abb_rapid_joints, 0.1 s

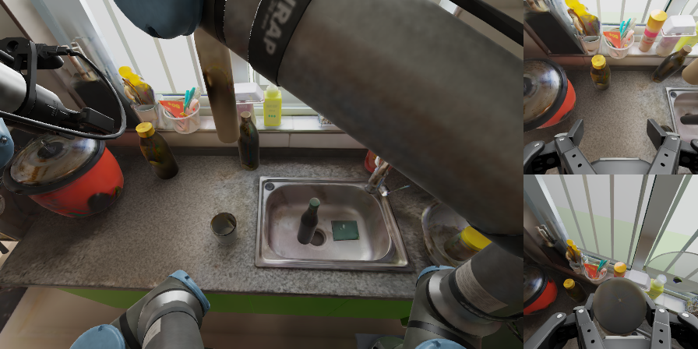R joints -31 -97 -63 -71 68 27, 540 128 589, 64 29 -71, 40 -91 -1, 66. L joints -45 -55 -110 -84 71 40, 381 375 414, 49 -1 -87, 1 -100 2, 88. Camera 21 -3 747, 61 4 -79, 4 -100 -2
T_ROB_R: MoveAbsJ [-31.0,-97.1,-63.2,-71.2,67.5,27.0], vmax, fine, tool0;
T_ROB_R: g_MoveTo 65.8;
T_ROB_L: MoveAbsJ [-45.3,-54.6,-110.3,-84.4,71.0,40.1], vmax, fine, tool0;
T_ROB_L: g_MoveTo 87.6;

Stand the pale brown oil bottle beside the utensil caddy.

T_ROB_R: MoveAbsJ [-32.9,-104.2,-68.1,-57.2,71.1,22.2], vmax, fine, tool0;
T_ROB_R: g_MoveTo 25.6;
